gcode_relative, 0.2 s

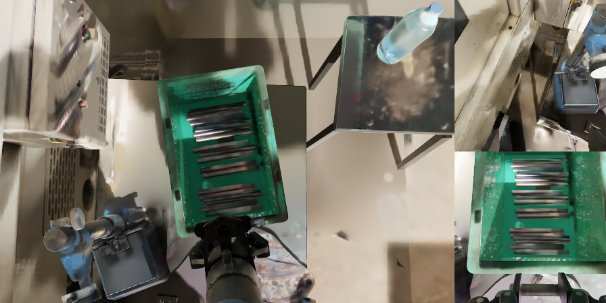R 506 -206 263, 30 -5 -95, -19 -98 0, 40. L 363 225 427, 47 0 -88, 0 -100 0, 88. Camera 572 -242 1020, 11 -2 -99, -34 -94 -2

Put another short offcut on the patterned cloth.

T1 G91 G1 X-27.3 Y23.9 Z-64.5 A0.2 B1.5 C0.0 S15.0
